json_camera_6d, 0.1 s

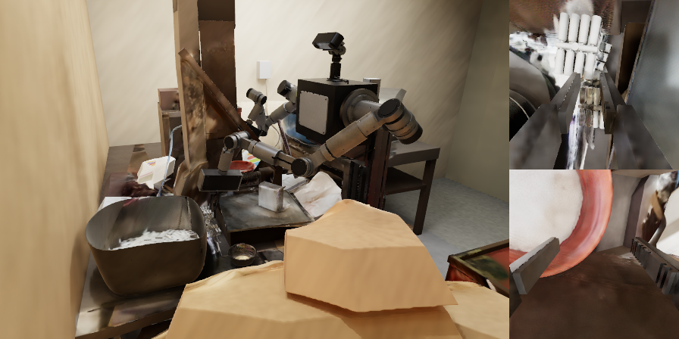R -118 -87 1688, -51 85 13, -80 -41 -44, 63. L -171 152 1351, -27 82 51, 89 2 45, 17. Camera 617, 0 -94 -34
{"right": {"position": [-0.118, -0.087, 1.688], "rotation": [0.322, 0.327, -0.888, -0.796, -0.413, -0.441], "gripper": 0.063}, "left": {"position": [-0.171, 0.152, 1.351], "rotation": [-0.357, -0.575, 0.736, 0.893, 0.020, 0.449], "gripper": 0.017}}

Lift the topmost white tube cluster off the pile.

{"right": {"position": [-0.118, -0.087, 1.688], "rotation": [0.322, 0.326, -0.889, -0.796, -0.414, -0.441], "gripper": 0.063}, "left": {"position": [-0.176, 0.149, 1.353], "rotation": [-0.349, -0.595, 0.724, 0.897, 0.012, 0.442], "gripper": 0.021}}
